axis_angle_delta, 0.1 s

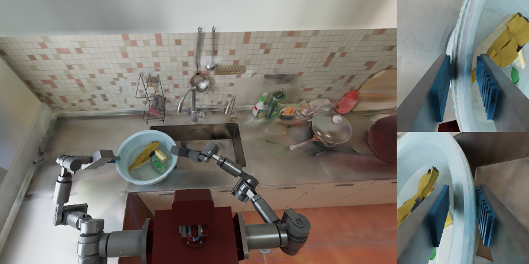R 523 94 332, 58 52 -63, 13 -82 -56, 24. L 458 432 340, 39 -44 -81, 17 -83 53, 23. Camera -97 -2 1413, 56 -3 -83, -5 -100 1

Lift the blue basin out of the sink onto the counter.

right position: -0.1 0.3 -0.2; rotation: 0.86 -0.02 0.51 0.8; gripper: 2.0
left position: 0.1 -0.3 -0.3; rotation: -0.24 0.97 0.08 0.4; gripper: 2.0
